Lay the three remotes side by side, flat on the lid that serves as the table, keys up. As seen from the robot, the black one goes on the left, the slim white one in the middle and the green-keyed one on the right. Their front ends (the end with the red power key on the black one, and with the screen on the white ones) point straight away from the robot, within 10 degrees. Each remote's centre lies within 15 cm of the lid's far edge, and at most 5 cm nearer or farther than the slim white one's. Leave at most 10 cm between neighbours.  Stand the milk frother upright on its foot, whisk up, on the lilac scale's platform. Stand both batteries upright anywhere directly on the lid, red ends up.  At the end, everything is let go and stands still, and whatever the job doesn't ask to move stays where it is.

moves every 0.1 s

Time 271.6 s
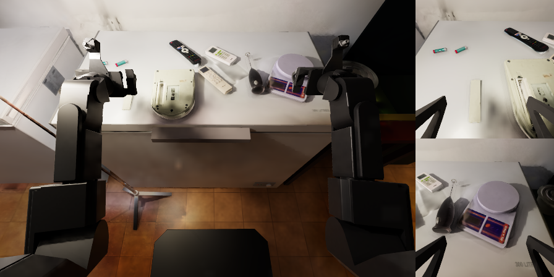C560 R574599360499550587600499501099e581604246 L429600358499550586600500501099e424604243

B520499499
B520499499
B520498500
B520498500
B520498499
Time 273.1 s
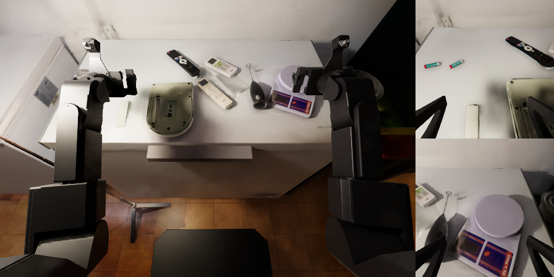C559 R576595365499550587600499502099e585600251 L432597362498550586600500502099e428601247

B520498499
B520498499
B520498500
B520498500
B520499499
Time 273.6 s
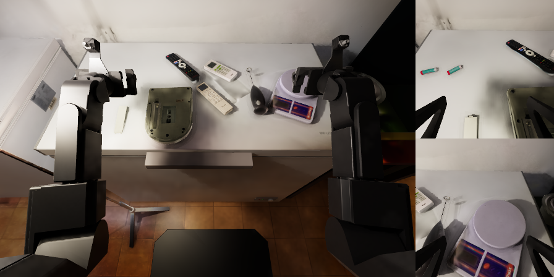C560 R580598364500550587600499500099e586603249 L435600363500550586600500500099e429604249

B520499499
B520499500
B520498500
B520498499
B520498499
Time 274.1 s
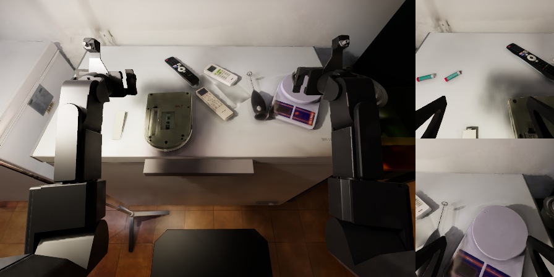C559 R579597365500550587600499501099e586602251 L434598364499550586600500500099e428602250

B520498499
B521498500
B521498500
B521498499
B520498499
